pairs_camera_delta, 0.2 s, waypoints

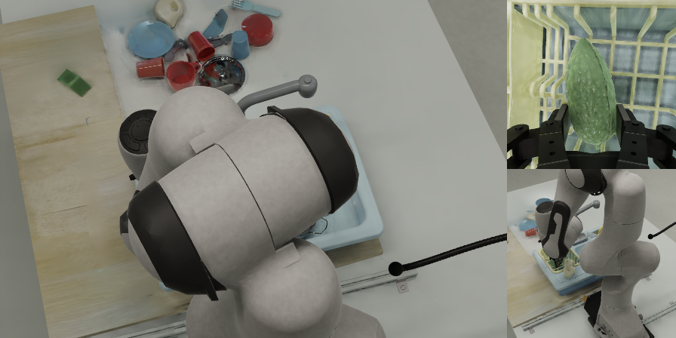R -134 47 1343, 5 30 95, 33 89 -30, 39. Camera 1294, 0 -47 -88

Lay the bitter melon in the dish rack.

position x=+2 y=+0 z=-2 rotation rx=-0.1 ry=+0.6 rz=-0.1 grip=+14
